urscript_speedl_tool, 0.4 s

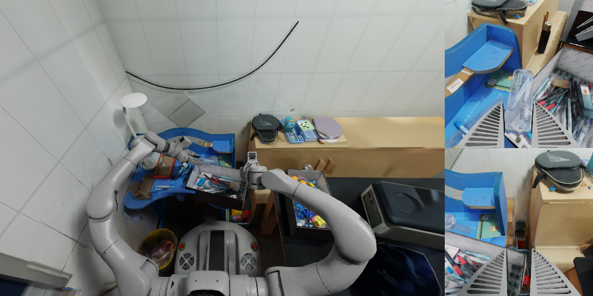R 122 836 625, 0 74 67, 100 0 -1, 38. L -152 852 706, 60 75 27, 41 -1 -91, 49. Camera 1041, -1 73 69, 100 2 0

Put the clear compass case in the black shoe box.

speedl(in_tool([0.000, 0.000, 0.000, 0.00, 0.00, 0.00]), a=5) # right
rq_move(170) # right
speedl(in_tool([0.015, 0.146, 0.023, -0.05, -0.12, 0.08]), a=5) # left
rq_move(166) # left
